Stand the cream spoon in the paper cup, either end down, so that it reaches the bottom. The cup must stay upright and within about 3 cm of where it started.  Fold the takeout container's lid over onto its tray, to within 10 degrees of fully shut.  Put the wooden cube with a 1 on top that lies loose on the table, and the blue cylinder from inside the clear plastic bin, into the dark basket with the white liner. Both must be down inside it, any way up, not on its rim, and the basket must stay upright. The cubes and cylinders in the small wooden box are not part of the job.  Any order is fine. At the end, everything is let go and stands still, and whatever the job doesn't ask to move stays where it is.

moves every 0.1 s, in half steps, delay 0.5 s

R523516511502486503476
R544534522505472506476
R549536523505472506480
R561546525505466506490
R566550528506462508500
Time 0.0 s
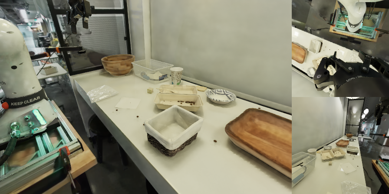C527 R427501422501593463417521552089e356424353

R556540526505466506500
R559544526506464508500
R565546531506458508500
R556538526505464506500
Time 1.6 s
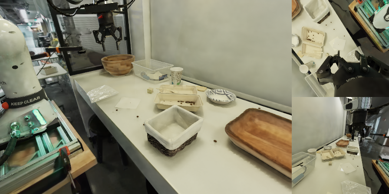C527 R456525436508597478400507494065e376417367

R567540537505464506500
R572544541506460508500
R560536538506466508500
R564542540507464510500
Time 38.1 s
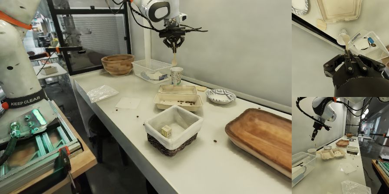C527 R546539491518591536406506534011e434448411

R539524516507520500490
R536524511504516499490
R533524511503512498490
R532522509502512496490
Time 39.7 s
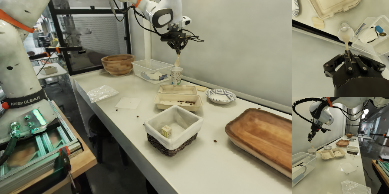C527 R553542497523588541413500550011e438455414

R492500496
R494500495
R494500495
R494500495
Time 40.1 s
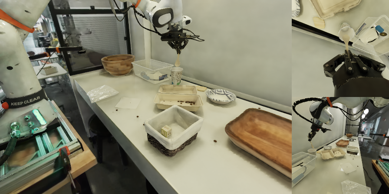C527 R554542496523588541413500550011e438455414

R494500495
R495498496
R495498496
R496496498
hold
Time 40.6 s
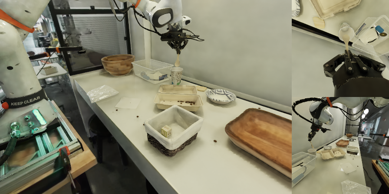C527 R553542496523588540413500550011e438455414

hold
hold
hold
hold
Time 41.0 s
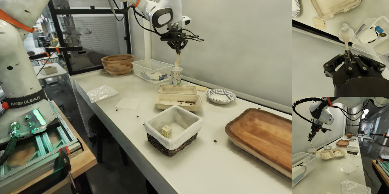C527 R553542496523589540413500550011e438455414

R497532500
R490560497
R490570497
R500584503
R507592510504500495490
R514580512505498494490
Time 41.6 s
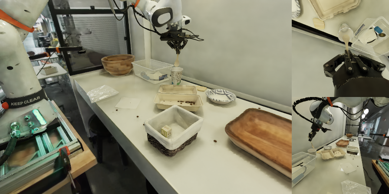C527 R552542496523589540413500550011e438455414

R518582514507498492490
R521584515508498494490
R521576515508500494490
R522568513508500494490
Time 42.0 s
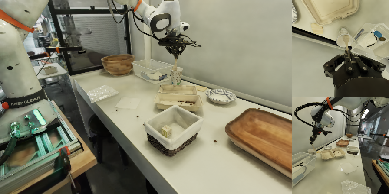C527 R549551494520590538413499550011e438456415

R525548514510500493490
R526530515511498494490
R527514517511498494514
R527506517511498494513
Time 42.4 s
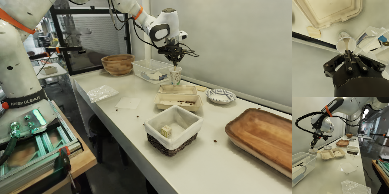C527 R548563493521591537413499550011e440460416

R527502517510500493513
R526504518508500494500
R525506517508500494500
R525506517508500494500
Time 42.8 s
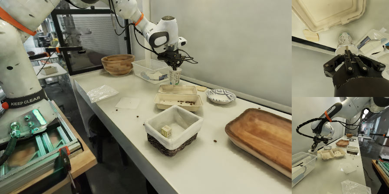C527 R547570493521591536413500550011e441463417

R522508513506500495500
R517508510505500496500
R511504504
R505500504
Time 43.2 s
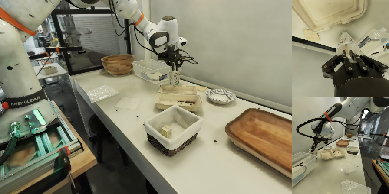C527 R548570493521591537413500550024e442464417

hold
R494470495
R489444488
R483410477
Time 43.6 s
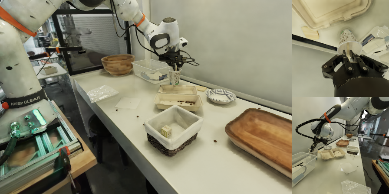C527 R550571495523589540413500550024e443466417

R475384466
R468406464496498505500
R460440462496498508500
R459476465494498509500
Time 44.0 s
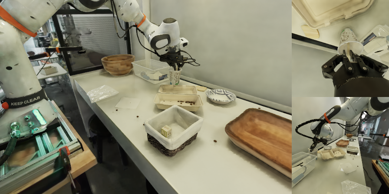C527 R552570496524588540413500550024e443467417

R462500469492500509500
R465508473493500508500
R468504477493500508500
R472498479495500506500
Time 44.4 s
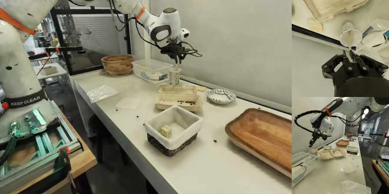C527 R554557496526586543413502550024e441461415

R480496483495500504500
R486496488
R492500496
R497504500
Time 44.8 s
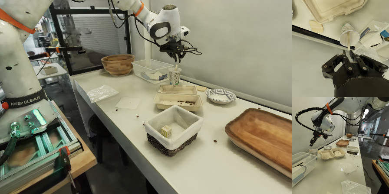C527 R552556494525587542413501550024e440458414

R502506503
R505506504
R507504502
R510502503
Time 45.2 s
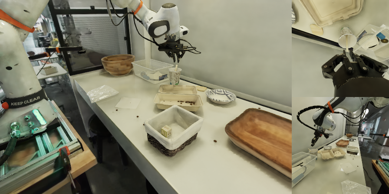C527 R549554491523588541413500550024e439455413

R510502503
R508502504
R508502504
R506502505
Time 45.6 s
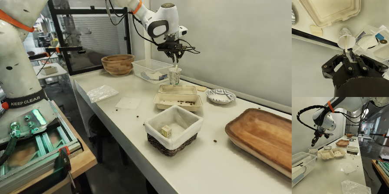C527 R548555491523589540413500549024e438454413

R484502522495508506500
R460502540488514511500
R439500552485518516500
R426498562483520517500
R422496560481522519500
R428496551481522519500
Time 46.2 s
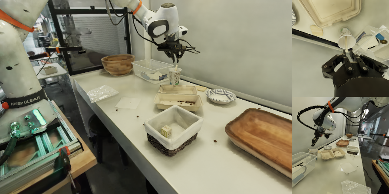C527 R548555491523589540413500550024e437454414

R430498547480524520500
R431498548480524520500
R436502548480524517500
R435506550480522517500
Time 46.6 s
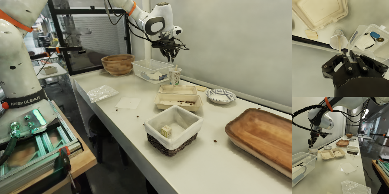C527 R539555499519593531418498558024e433454419

R432510553480522517500
R433512554480522517500
R434520556482520516540
R437528556483518515540
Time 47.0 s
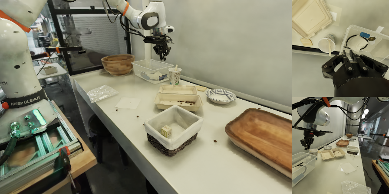C527 R527554507513597520426496567024e428454425

R442532553485516513540
R460528540488512511534
R469528533490510507525
R475524526492508506516
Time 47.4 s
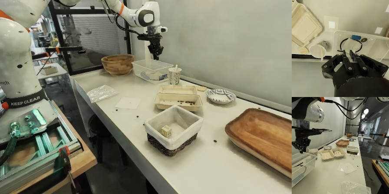C527 R515554515506599509435497576025e425458431

R475522523495506506507
R477518522495504506500
R480516520496504505500
R483514517496504505500
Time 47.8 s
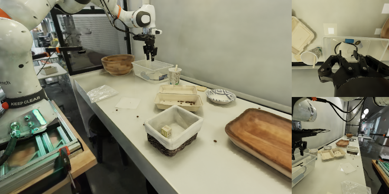C527 R505558522500600502441498581058e424465436

R483512515496502505500
R483512515496502505500
R485510513
R485510513
